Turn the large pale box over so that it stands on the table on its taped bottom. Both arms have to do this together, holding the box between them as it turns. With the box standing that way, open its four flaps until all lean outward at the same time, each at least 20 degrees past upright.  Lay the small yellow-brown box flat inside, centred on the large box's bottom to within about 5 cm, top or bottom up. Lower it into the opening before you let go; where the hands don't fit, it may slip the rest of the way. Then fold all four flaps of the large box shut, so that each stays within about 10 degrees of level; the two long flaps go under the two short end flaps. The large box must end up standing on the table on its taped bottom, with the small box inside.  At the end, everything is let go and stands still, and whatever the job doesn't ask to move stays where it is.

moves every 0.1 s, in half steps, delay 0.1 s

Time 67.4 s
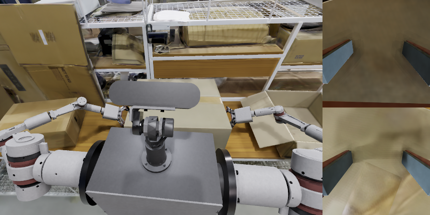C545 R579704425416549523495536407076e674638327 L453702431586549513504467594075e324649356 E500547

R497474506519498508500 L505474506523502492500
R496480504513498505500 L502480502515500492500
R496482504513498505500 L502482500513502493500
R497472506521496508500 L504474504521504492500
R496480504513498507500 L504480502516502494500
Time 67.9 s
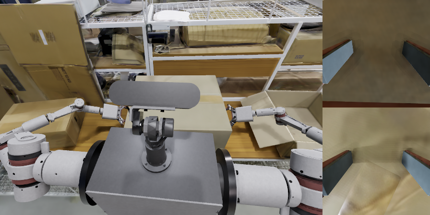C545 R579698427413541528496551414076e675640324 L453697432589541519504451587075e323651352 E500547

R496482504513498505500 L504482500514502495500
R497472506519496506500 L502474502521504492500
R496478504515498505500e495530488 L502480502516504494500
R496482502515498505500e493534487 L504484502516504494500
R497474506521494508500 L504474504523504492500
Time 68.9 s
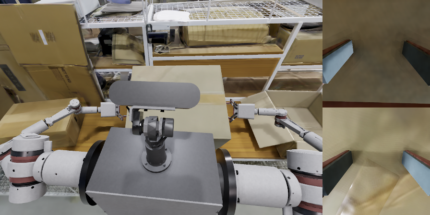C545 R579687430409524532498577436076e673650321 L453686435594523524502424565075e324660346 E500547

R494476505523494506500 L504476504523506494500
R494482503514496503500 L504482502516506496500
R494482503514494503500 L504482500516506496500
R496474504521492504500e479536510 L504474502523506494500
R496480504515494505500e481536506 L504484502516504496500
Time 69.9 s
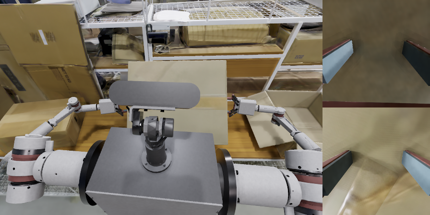C545 R579678433404508527499595468076e664663325 L454677437598508519501405532075e331670346 E500547

R495492509528490503500e462534526 L504496504528510495500
R494492505528490503500 L504494502528510497500
R494494503526492501500 L504494502526508497500
R494494503528490501500 L504494500528510497500
R494494501528490499500 L506496499528510499500
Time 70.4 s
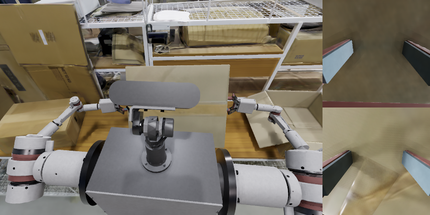C545 R578677434402501519500600494076e657669332 L454677438599501512501400506075e338676349 E500547

R494492503528492499500 L506494499528508499500
R496492500526490499500 L504494500528510499500
R494494501526490497500 L504494500526510499500
R494492501528490497500 L504494500528508501500
R496492498528490497500 L504496498528508501500
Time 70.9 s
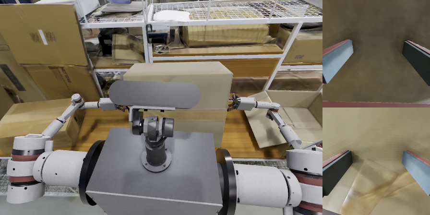C545 R578675434401500511502598520076e651669339 L454676438600500503501402479075e343678354 E500547

R494494501528490497500 L504494500528510501500
R494494501528492497500 L504494500526510501500
R496494500528492495500 L504492500526508501500
R498494498528492495500 L504494500528508503500
R496492500528492495500 L502494498528508503500
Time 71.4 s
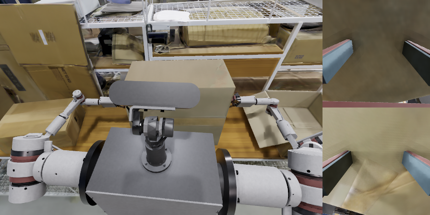C545 R578674433400502502503589546076e648666346 L454675437600502495500412453075e347678359 E500547

R496494500525492493500 L502494498526508503500
R498494498525492493500 L502496498527508505500
R498496496527492493500 L502494498527508505500
R496496498527492493500 L502494498527508505500
R496496498525492493500 L502494498527506505500
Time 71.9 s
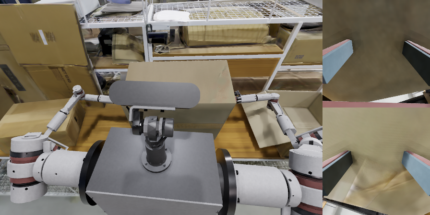C545 R578673433400509496504573568076e647663350 L454675437599510489499427431075e349675363 E500547

R498494498525494491500 L502494498527506505500
R498494496527494491500 L504496498527506505500
R498498496525494491500 L504496498527506505500
R498502496525494491507 L501500494527506507500
R497506494525494491500 L501504494527504507500
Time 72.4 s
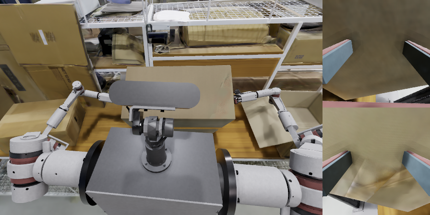C545 R578673432402519494505552585077e648660351 L453675436597519487498448415076e349673365 E500547

R497508488525496491500 L503508490525504507500
R499508486525498491500 L503508486525504507500
R498510484525496491500 L501506486525502507500
R498510484525496489500 L501508486527502507500
R498508484525498489500 L502508484527502507500
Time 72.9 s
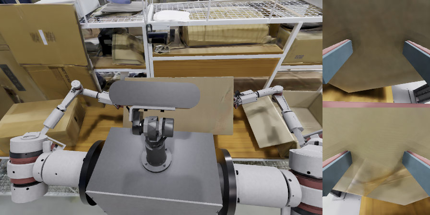C545 R578676429405530496505527596077e652660346 L453677434595530490498472404076e346673363 E500547

R498508482525500491500 L502508484525502507500
R499516486519500492500 L501514486521502506500
R499526486515500492500 L501522488517500504500
R497526488514500495500 L503526490515500505500
R497516492508500497500 L503516492508500503500
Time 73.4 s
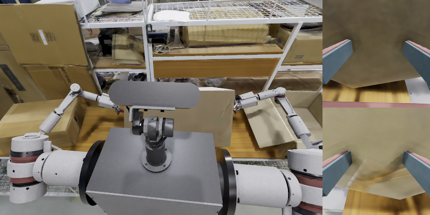C545 R579681426408538503505506600077e658662339 L453682431592538496497495400076e342674358 E500547

R497516492508500497500 L503514492508500503500
R497522490514500495500 L501522490513500505500
R499526488514500495500 L501526488515500505500
R497518492508500497500 L503516492510500503500
R497518492510502495500 L503516492510498503500
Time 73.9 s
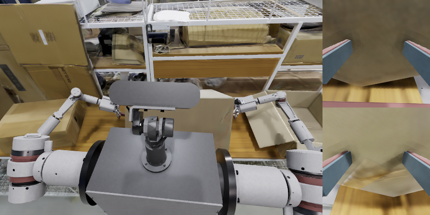C545 R579686425409542507504493600077e660664333 L453686429591542500497507400076e340675354 E500547

R497524490514502495500 L501524492515498505500
R499528486512500495500 L501528488515500505500
R500500500500500500500 L500500500500500500500
R500500500500500500500 L500500500500500500500
R496492502 L501492506
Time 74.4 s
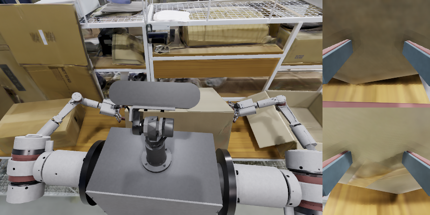C545 R579690423411544511504484599076e661665329 L452691428590544504496516401075e339676351 E500547

R498490502 L502492502
R498496500
hold
hold
R496500496504500500500 L502500498504500500500
R495504494510500501500 L504504496510500499500
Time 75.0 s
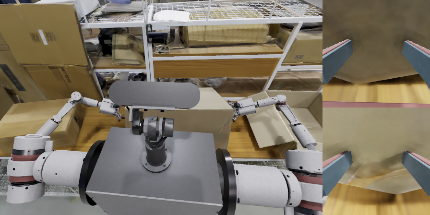C545 R578689424411544512504483598076e661665329 L452690429589545505496519402075e338676350 E500547

R497506494512500501500 L503506494512498499500
R497510492512500499500 L501508492510498499500
R497510492512500499500 L501510492510500499500
R497512492510500501500 L503510494510500499500
R497514492512500501500 L503514492510500497500
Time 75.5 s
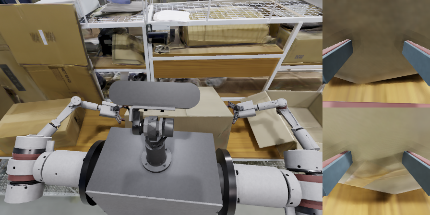C545 R578692423412543517504471596076e663667324 L452693428589544510496530405075e337677345 E500547

R497516492512500501500 L501516492510500497500
R497518492512500501500 L501520492510500499500
R497520492510500501500 L503518494510500499500
R497520492510500499500 L503518494510500499500
R497518492510500499500 L501516492510498499500
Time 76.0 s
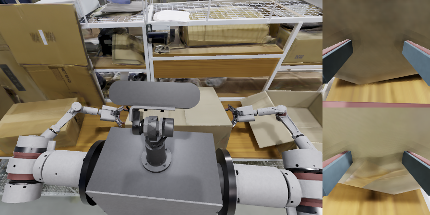C545 R578697421412542522504460592076e663670318 L452698426590542515496541409075e337680340 E500547

R497512492508498501500 L501512494506498499500
R497510494504500502500 L503512494504500498500
R498512496506500501500 L502510496506500497500
R497512494506500499500 L502512496506500499500
R496508496 L504508496
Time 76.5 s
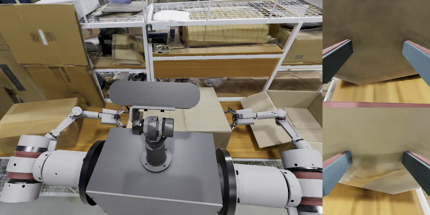C545 R578700421412540525504452588076e662672315 L452701425590540518496548413075e336682335 E500547

R498506496502500502500 L502506496502500500500
R498508496504500502500 L502508496504500500500
R498510496 L504508496
R498506496502500500500 L502506498502500498500
R496502496 L502502498
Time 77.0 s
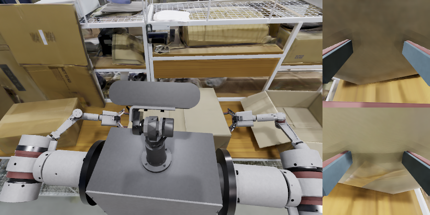C545 R578702420412539527504449586076e662674312 L452703425590539520496552414075e337683333 E500547

R496504498 L504502498
R498506498502500502500 L502506498500500500500
R498504496 L502506498
R498504496 L504504498502500500500
R498504498500500500500 L502502498
